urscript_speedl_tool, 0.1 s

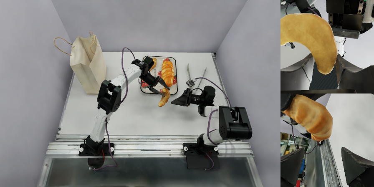R 207 815 415, -97 6 24, 16 89 42, 70. L 153 752 446, 79 41 -46, 61 -43 67, 36. Camera 963, 1 87 50, 100 -1 0

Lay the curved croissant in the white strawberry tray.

speedl(in_tool([-0.005, 0.005, 0.042, -0.01, -0.03, 0.06]), a=5) # right
rq_move(52) # right
speedl(in_tool([0.000, 0.000, 0.000, 0.00, 0.00, 0.00]), a=5) # left
rq_move(170) # left
